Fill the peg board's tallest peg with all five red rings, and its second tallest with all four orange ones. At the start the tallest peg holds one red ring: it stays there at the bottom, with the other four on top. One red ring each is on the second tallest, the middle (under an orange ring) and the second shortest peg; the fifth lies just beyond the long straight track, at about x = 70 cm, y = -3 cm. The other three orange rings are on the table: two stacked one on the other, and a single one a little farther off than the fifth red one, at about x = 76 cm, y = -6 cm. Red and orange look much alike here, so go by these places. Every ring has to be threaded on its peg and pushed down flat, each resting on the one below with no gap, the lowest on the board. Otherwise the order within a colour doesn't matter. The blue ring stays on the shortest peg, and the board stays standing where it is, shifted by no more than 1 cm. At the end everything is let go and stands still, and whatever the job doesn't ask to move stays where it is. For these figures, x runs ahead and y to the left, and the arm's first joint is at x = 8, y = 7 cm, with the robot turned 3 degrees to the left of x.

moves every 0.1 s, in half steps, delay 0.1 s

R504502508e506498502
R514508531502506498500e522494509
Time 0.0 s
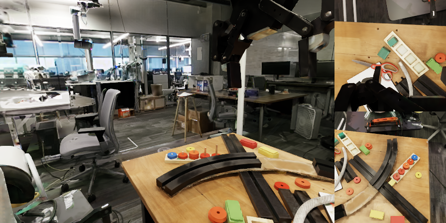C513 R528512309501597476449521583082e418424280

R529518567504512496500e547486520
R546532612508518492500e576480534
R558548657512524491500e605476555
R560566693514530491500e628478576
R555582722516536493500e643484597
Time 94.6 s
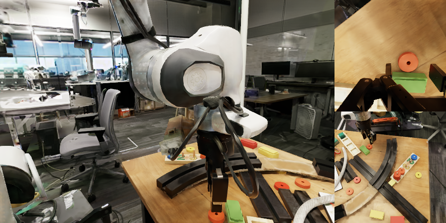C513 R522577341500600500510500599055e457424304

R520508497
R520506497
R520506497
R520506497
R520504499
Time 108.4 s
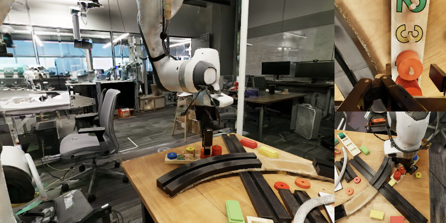C513 R531579408500600500508500600055e471441336

hold
R496478498
R496458496
R511432483
R526408469
R548424452
R565446439
R575474434
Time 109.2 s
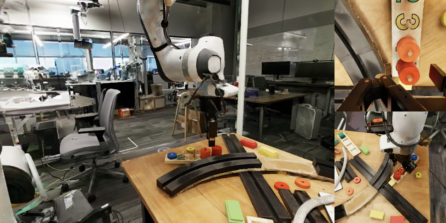C513 R538569405502600501510499599055e470438332

R556490449498496504500
R554496455498496504500
R558500459498496506500
R568500457498496506500
R556502467498496506500
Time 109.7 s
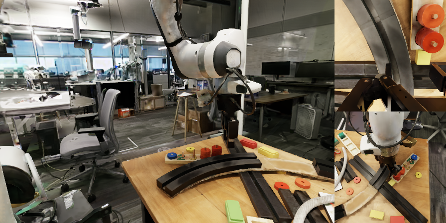C513 R549568396502600500510500599055e473438329

R560502467500496506500
R562504467500496506500
R570504461500496506500
R555502469500496506500
R559502469500498508495
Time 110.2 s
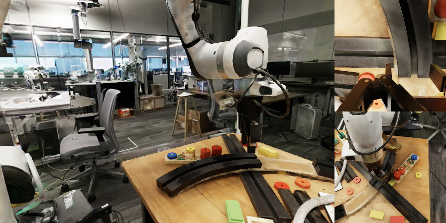C513 R563569386503600499510501600055e479440327

R561502469502498508495
R572502464502496508500
R557502471502496506500
R561504469502496506500
R563504469502496506500
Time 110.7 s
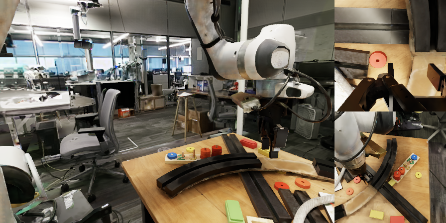C513 R574569380503600499510501599050e484444326

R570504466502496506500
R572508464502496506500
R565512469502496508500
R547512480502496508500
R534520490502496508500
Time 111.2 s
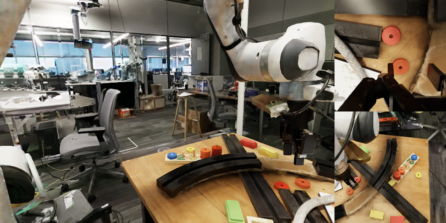C513 R586570372503600499510501600050e490448325

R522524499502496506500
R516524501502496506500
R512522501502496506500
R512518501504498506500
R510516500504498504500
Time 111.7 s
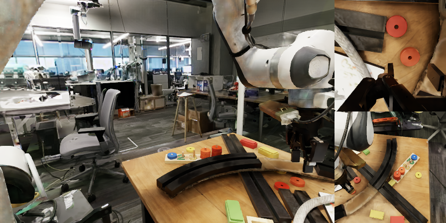C513 R591575370502600498510502600050e494452326

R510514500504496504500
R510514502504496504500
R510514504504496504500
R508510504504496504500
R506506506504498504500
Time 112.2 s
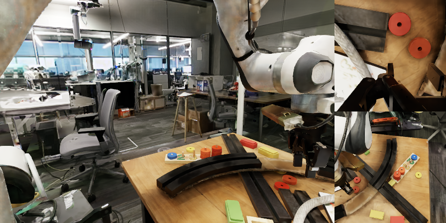C513 R592578369501600498510502600050e495454326

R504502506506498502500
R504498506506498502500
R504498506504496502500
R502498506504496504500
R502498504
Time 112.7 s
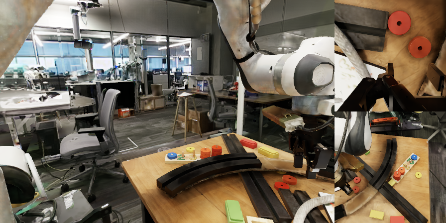C513 R592578369501600499509501600050e496455326

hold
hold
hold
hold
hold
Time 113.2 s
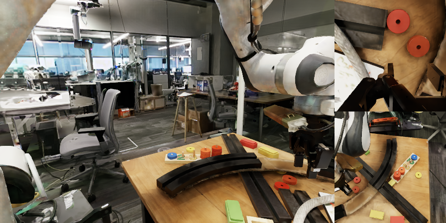C513 R593578369500600500508500600050e496455326

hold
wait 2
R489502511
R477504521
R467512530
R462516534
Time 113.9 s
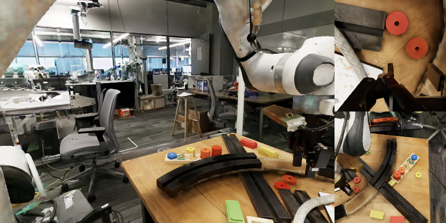C513 R591578371499600500507500600050e496456327

R467516526
R477522513
R486524505502506496500
R492526498502506496500
R494526498502506496500
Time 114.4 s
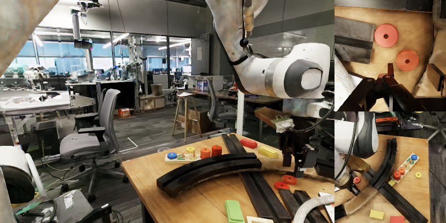C513 R588582374498600499506501600050e496457329

R494524500502504496500
R496522500502504496500
R496520500502504496500
R496518502502504496500
R496514502502504496500
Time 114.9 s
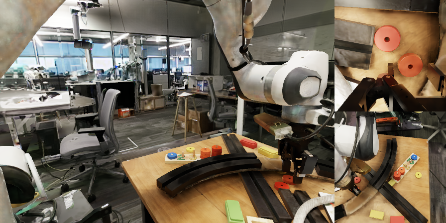C513 R588586374498600499506501600050e497458329

R496508502502504496500
R496506504502504496500
R496504504502504496500
R496502504502504496500
R496502504502504496500
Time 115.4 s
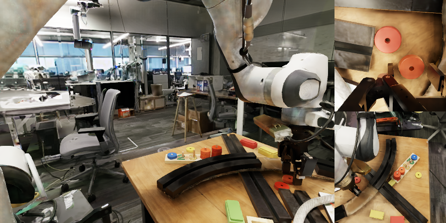C513 R587587374498600499507501600050e497459330

R496502502
R494502500
R496498498
R496496498
R498494498
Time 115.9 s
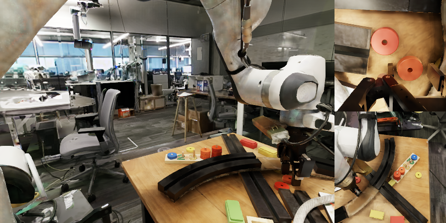C513 R587588375500600500508500600050e497459330

R498494498
R498494498
R498494498500500500474
R498494496500500500474
R498496496500500500477
R500500496500500500487
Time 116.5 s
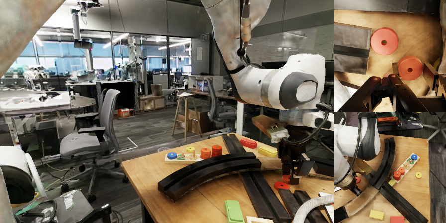C513 R587587375500600500509500600035e496458329

R498486496500500500489
R496474494500500500489
R496444494500500500489
R496418494
R482398499
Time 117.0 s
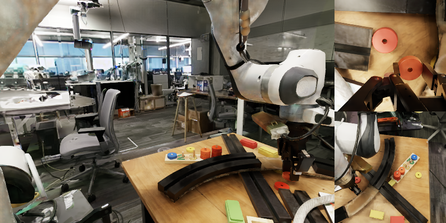C513 R587583375501600501509499600035e495455329

R468386504
R443414519
R423446532
R410476538
R406496541
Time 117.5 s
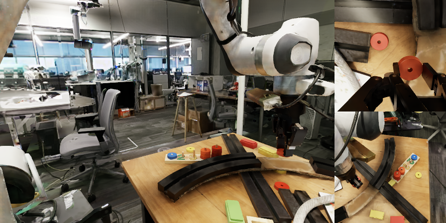C513 R579566380501600502509498600035e486445326

R410502540
R416502542
R443500529
R443498529
R442496533
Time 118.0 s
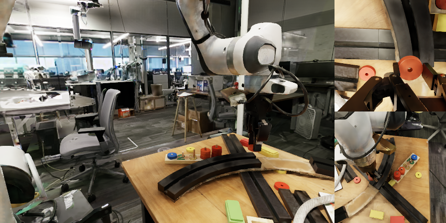C513 R563567388499600501508500600035e479441328

R432498539
R448498533
R446498535
R444498537
R434498541
